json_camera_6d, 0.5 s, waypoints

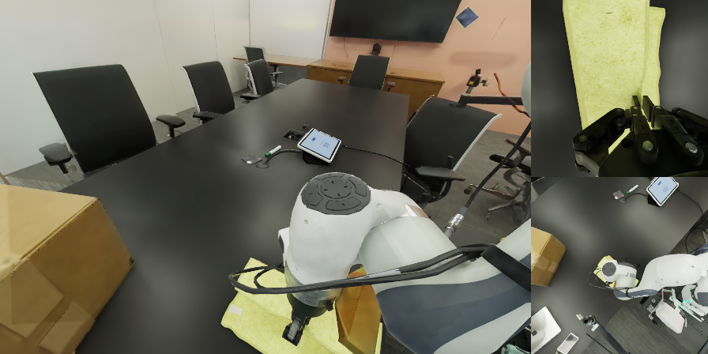R 70 292 431, -1 81 58, -52 49 -70, 9. Camera 579, 3 -81 -59
{"arm": {"position": [0.070, 0.292, 0.431], "rotation": [0.852, 0.315, -0.417, -0.523, 0.492, -0.696], "gripper": 0.009}}

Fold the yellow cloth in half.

{"arm": {"position": [0.043, 0.337, 0.444], "rotation": [0.847, 0.339, -0.409, -0.530, 0.494, -0.689], "gripper": 0.000}}
